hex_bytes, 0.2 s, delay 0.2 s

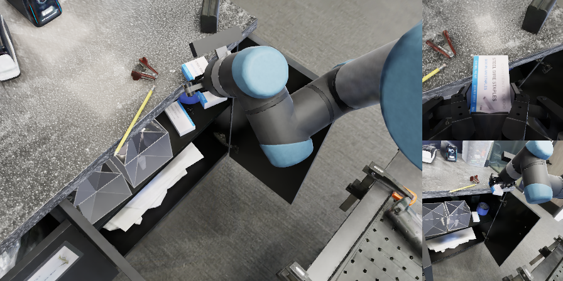R -12 727 526, -30 80 52, 89 4 46, 51. Camera 1154, 0 88 47, 100 0 0

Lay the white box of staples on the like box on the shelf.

6C0883A4F725782816E01
